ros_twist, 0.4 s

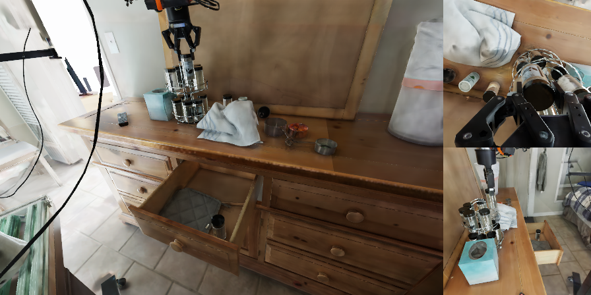R 682 160 276, 3 0 -100, -64 77 -2, 45. Camera 301 -504 342, 52 67 -53, 76 -64 -7

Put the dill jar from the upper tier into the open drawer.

twist: {linear: {x: -0.001, y: -0.002, z: 0.000}, angular: {x: 0.00, y: 0.00, z: 0.00}}
gripper: {position: 0.005}
